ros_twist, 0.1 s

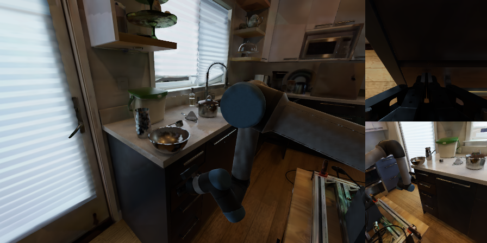R 649 180 -206, 74 0 -67, 0 -100 0, 1. Camera 255 604 367, 62 -70 -34, -75 -66 1

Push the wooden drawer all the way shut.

twist: {linear: {x: 0.009, y: 0.000, z: 0.000}, angular: {x: 0.00, y: 0.00, z: 0.00}}
gripper: {position: 0.000}
